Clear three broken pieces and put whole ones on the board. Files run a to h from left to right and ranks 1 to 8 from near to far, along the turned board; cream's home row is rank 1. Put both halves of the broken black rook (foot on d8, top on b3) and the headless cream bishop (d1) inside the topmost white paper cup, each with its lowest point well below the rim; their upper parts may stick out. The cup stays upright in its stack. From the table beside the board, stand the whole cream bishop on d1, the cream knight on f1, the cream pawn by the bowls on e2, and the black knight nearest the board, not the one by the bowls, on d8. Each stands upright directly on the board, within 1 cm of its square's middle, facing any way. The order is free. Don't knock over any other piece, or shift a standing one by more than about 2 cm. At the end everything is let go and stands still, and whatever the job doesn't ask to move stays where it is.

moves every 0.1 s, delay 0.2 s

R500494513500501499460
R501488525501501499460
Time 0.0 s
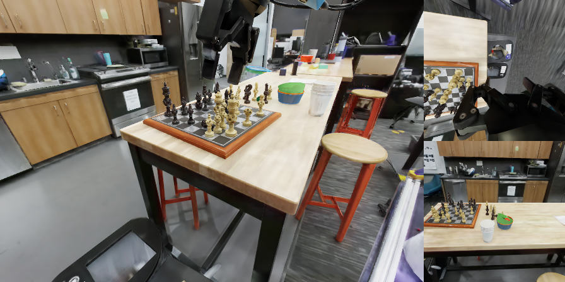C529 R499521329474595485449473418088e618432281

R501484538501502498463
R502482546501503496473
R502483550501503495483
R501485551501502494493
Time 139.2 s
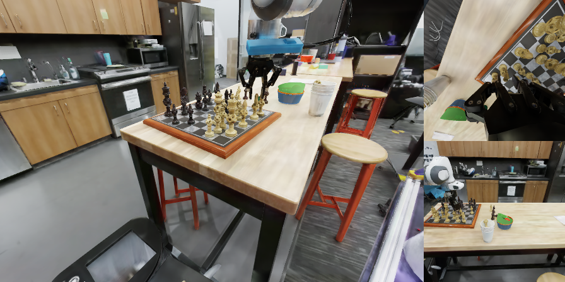C529 R534544404501600508400501499037e595431307

R501457497496513502500
R501457500495516502500
R499458502494518502500
R498458502494518503500
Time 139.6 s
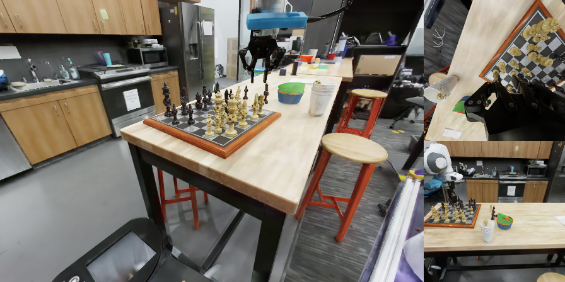C529 R534531403502600505400501510037e599430304

R496471500495513503500
R495484499496508503500
R495495497497504503500
R494501496497502503500
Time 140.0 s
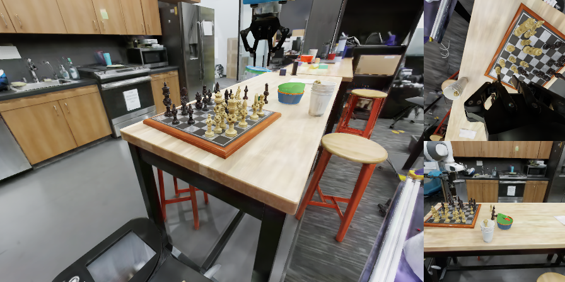C529 R535520404502600502403502524037e600430304

R495502497498501503500
R494502497498501503500
R496502498
R497502499
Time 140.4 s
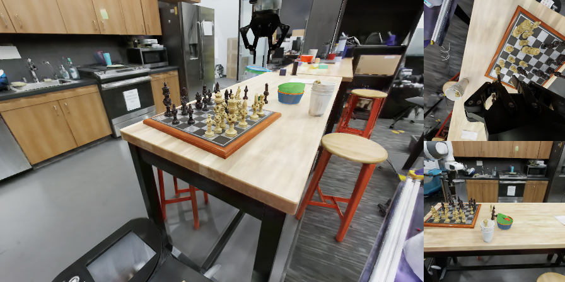C529 R535520404501600501403501525037e600430304

hold
hold
hold
hold
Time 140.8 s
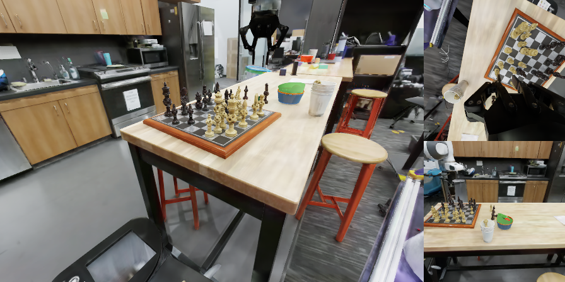C529 R534520403500600499404500526037e600430304

hold
hold
hold
hold
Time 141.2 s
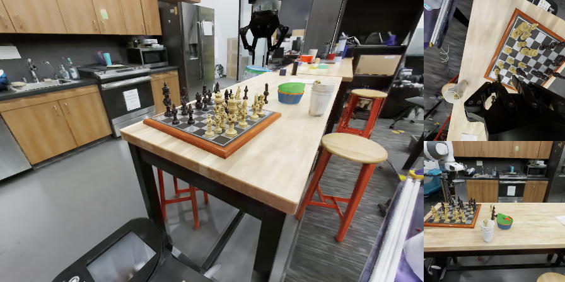C529 R534520403500600499403500525037e599430304

hold
hold
hold
hold
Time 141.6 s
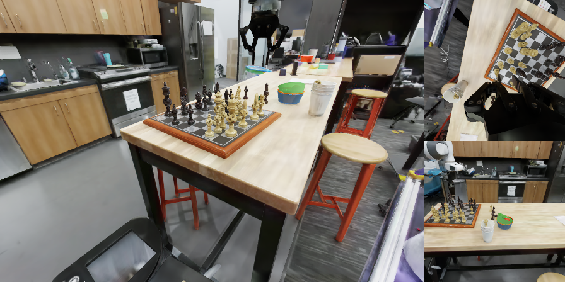C529 R534520403500600500403500525037e599430304

hold
hold
hold
hold
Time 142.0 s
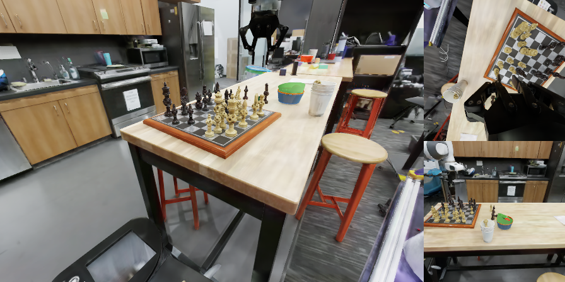C529 R534520403500600500403500525037e599430304

hold
hold
hold
hold
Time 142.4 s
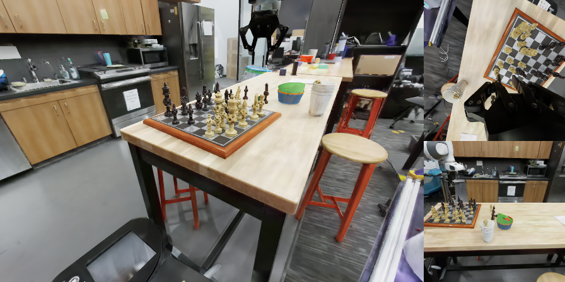C529 R534520403500600500403500525037e599430304

done
